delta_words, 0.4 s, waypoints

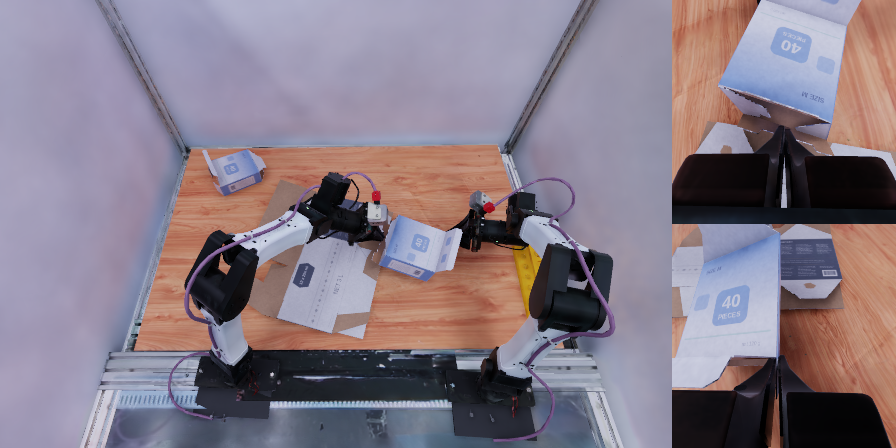R 272 829 482, -94 22 27, 29 8 95, 2. L 99 812 470, 91 42 -3, -10 13 -99, 0. Camera 953, -2 85 53, 100 2 0

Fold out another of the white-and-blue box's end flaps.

R tipaway 0 close 2 L left 8 down 15 away 4 tipnear 2 cw 3 tipright 2
